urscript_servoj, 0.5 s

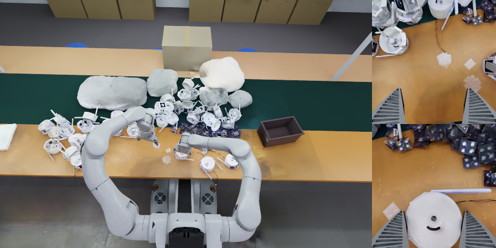R joints 7 -18 -118 -88 167 -1 -55, 552 25 35, 26 7 -96, -19 -98 -12, 109. L joints -41 37 138 -88 -159 54 44, 541 250 191, 14 11 -98, -18 -98 -13, 118. Camera -92 16 1373, 55 -1 -83, 1 -100 2
servoj([0.1280, -0.3127, -2.0513, -1.5305, 2.9078, -0.0222, -0.9579]) # right
rq_move(23) # right
servoj([-0.7082, 0.6510, 2.4128, -1.5384, -2.7788, 0.9457, 0.7648]) # left
rq_move(3) # left

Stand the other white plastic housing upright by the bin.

servoj([0.1654, -0.3264, -2.0354, -1.5506, 2.9323, -0.0344, -0.9853]) # right
rq_move(111) # right
rq_move(0) # left
